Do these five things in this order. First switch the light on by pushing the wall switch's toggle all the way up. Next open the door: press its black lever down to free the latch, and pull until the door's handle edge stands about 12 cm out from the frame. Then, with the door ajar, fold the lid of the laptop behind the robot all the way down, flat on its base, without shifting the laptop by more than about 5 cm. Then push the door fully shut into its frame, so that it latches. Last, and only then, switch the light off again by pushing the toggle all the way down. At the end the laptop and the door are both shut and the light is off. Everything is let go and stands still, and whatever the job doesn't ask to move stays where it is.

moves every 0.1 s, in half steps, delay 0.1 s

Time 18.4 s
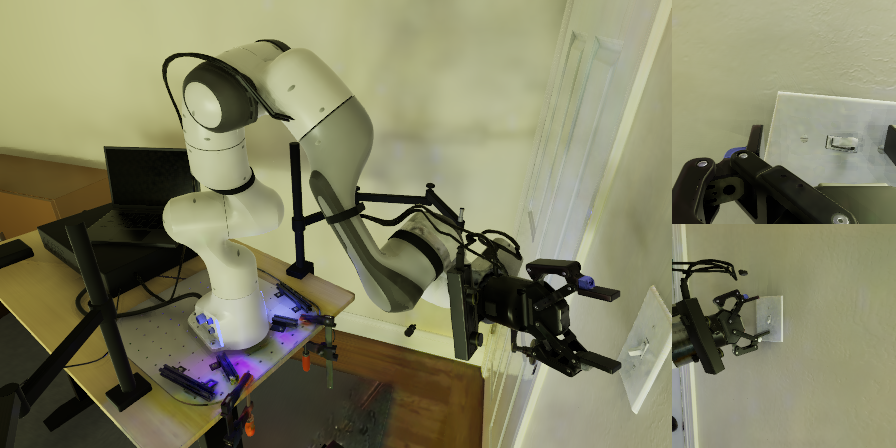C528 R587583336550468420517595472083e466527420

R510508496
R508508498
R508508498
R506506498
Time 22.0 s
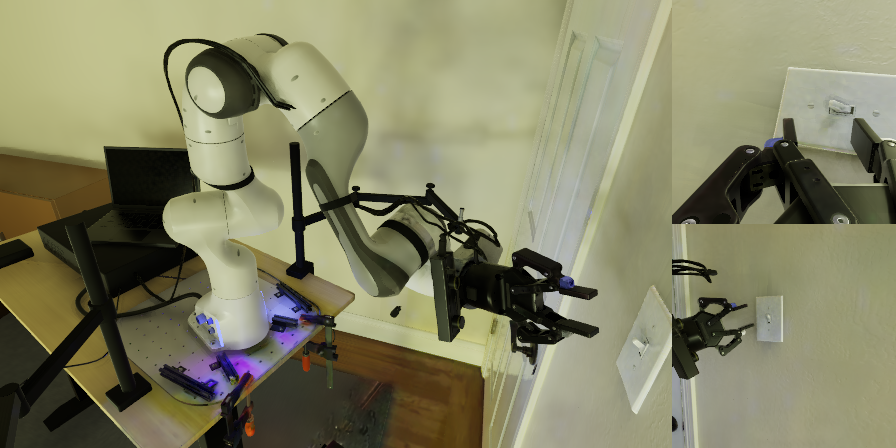C528 R583585348552467421517594471042e465524428

R436564552508502500500
R442558548508500500500
R448554540508500500500
R452552536508502500500
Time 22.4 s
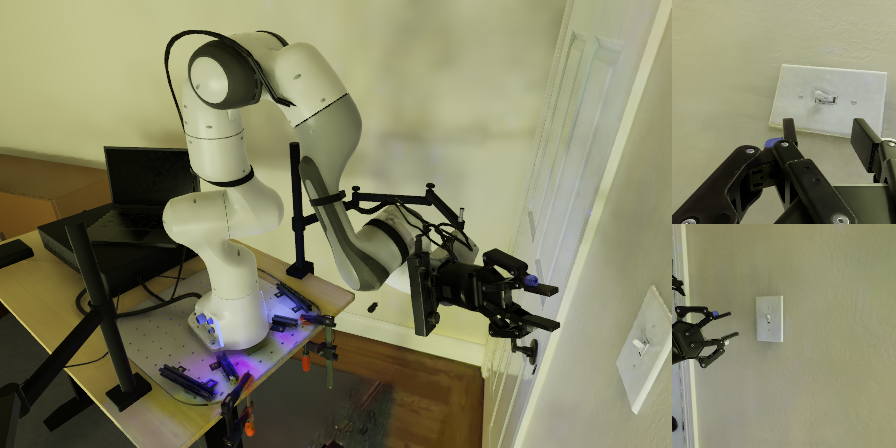C528 R576590356552467421516594471042e464523434

R456550534508502500500
R460546530510502500500
R464544526510500498500
R466540522508500498500
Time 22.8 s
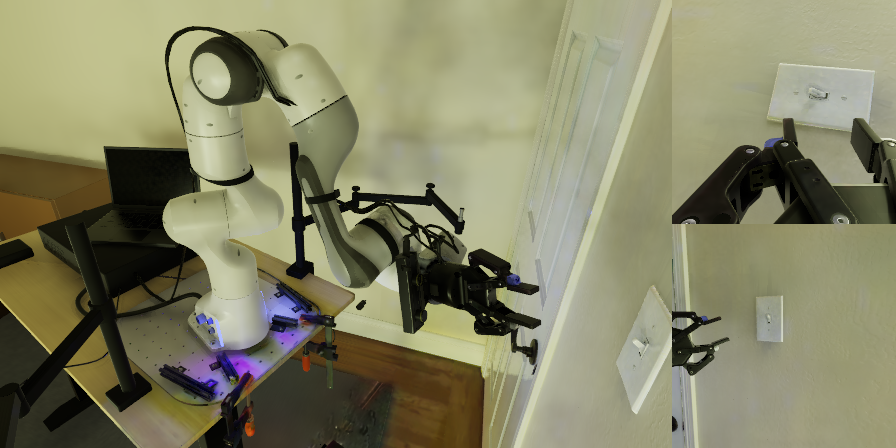C528 R573593360552467421516594471042e463522436

R468540520508500498500
R468542520508502500500
R470542518510502500500
R474538516510502500500
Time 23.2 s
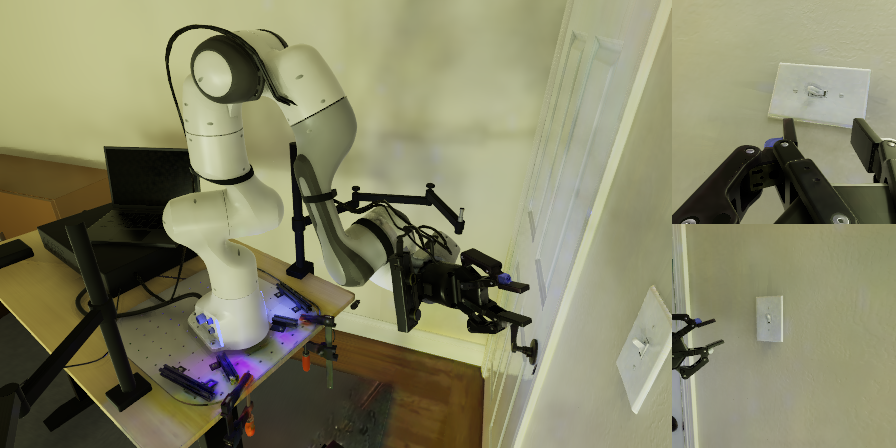C528 R571594362552467421517594471042e463522438

R476534512508502500500
R478532508508500500500
R480532506508500500500
R480534504510500500500
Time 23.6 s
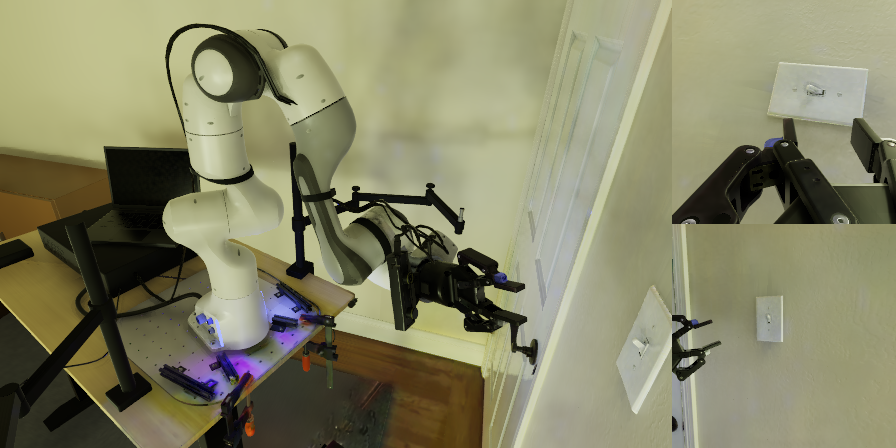C528 R570594363552467421516594471042e463522439

R482534504510500500500
R484530504508502500500
R490520504
R498510502
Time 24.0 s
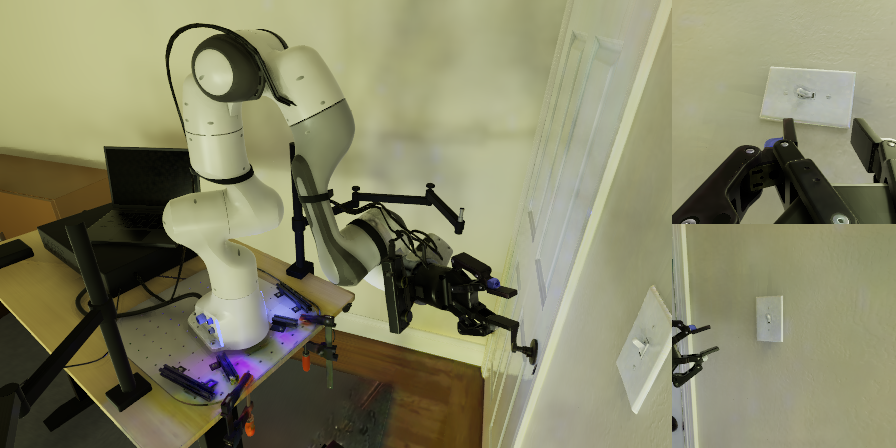C528 R568598364551469420516595474042e463522439

R502504500
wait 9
R510504502502498500500e504502494
R528516516506494500500e510504484
R558534536514488500500e520510470
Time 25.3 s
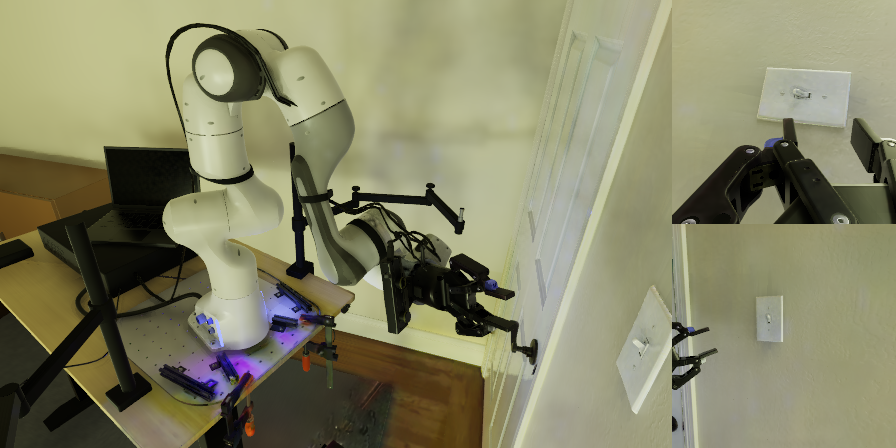C528 R568598364551470420517595475042e463522439

R592560563522480500500e536518456
R621588587530474502500e556528444
R643616613534470506500e578540439
R655646637536466512500e600556441
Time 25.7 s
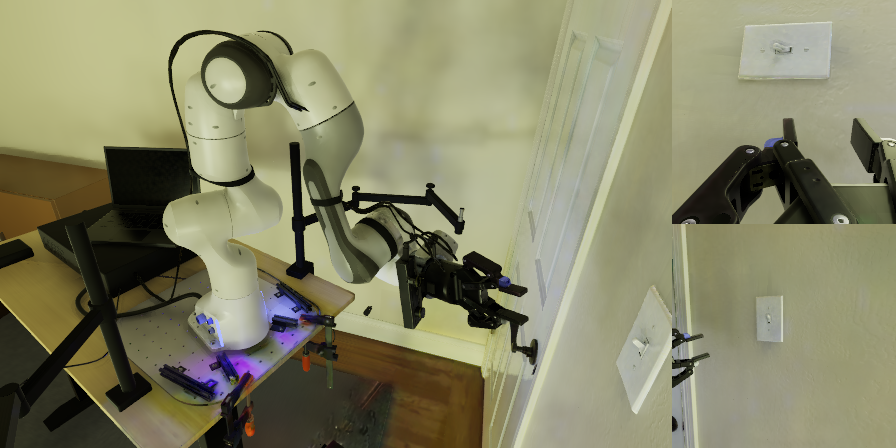C528 R579605375559477423519597485042e468524435

R657674661538464516500e622570449
R613638615528474514500e596558463
R607654631524472518500e606570479
R603674651522468522500e616580499
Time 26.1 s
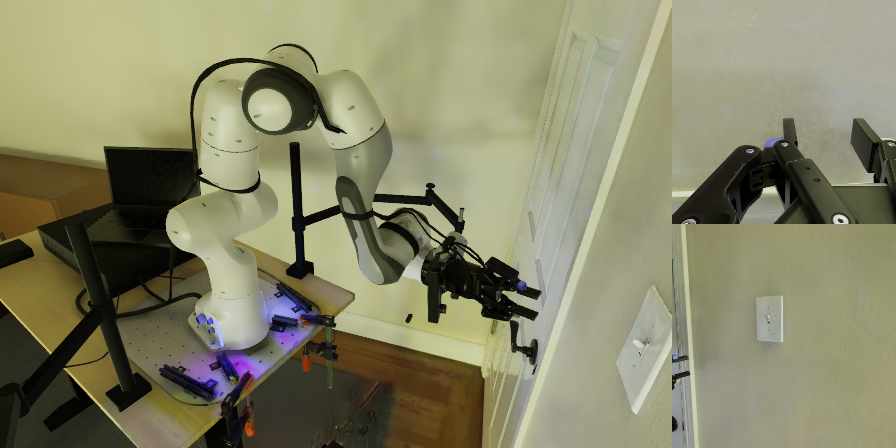C528 R599624398572493431514599504042e482531431

R603704693520460528500e630596523
R577658651514470520500e602580523
R563668658510468522500e602588539
R547676658506468524500e596594555
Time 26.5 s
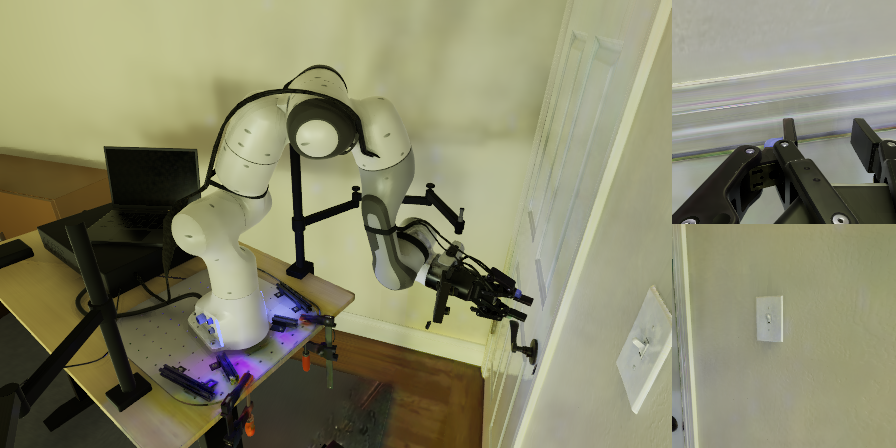C528 R610648424582508443501599515042e497542433

R535690672504464526500e594600573
R523688676500464526500e587604585
R511670658498466522500e571596584
R507638622496470518500e554582570
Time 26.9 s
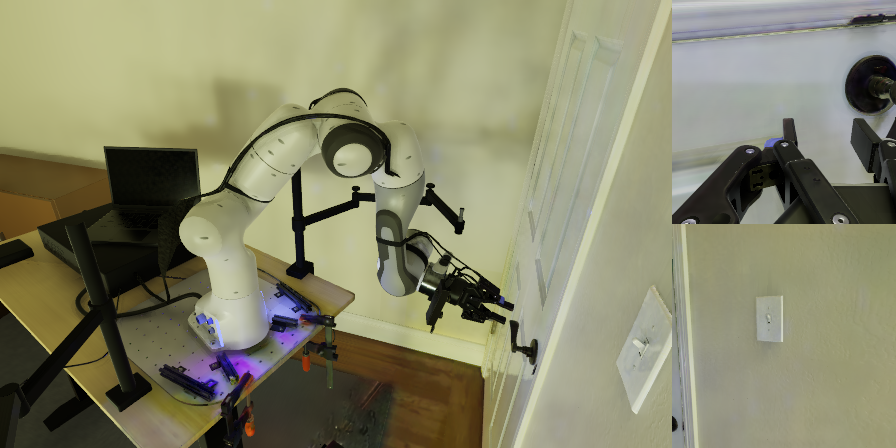C528 R613673450588520457486598516042e508553443

R507598576496478512500e534558548
R510558534498486506500e520536524
R512530508498492504500
R510516498500494502500
